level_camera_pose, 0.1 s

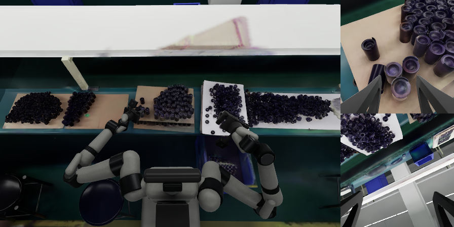R 274 775 397, 1 61 79, -86 -40 32, 89. L -186 1053 597, 48 52 71, 83 0 -56, 43. Camera 1197, 1 88 48, 100 -1 0
R569694349501561579414460532089 L454763399548552571583500444043

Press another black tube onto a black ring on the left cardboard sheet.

R568693349501561579414460532089 L454767399543553573586500450044
